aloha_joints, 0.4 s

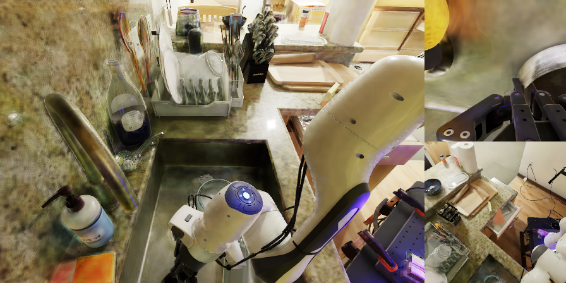R joints 33 60 16 -96 -34 179 2, 449 588 -133, 17 42 -89, -93 36 -1, 9. Camera 267 618 494, 58 -44 -68, -59 -81 2
[0.575, 1.051, 0.284, -1.669, -0.598, 3.116, 0.040, 0.11]

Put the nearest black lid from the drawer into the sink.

[0.577, 1.051, 0.279, -1.672, -0.598, 3.122, 0.053, 0.60]
